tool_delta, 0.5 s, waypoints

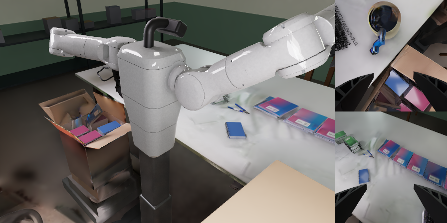R 546 330 874, 16 81 57, 96 0 -28, 89. L -251 676 1324, 19 98 -2, -10 0 -99, 88. Camera 779, 0 52 86, 100 0 0

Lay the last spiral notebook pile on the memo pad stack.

R500500500500500500501 L629463441492500547502
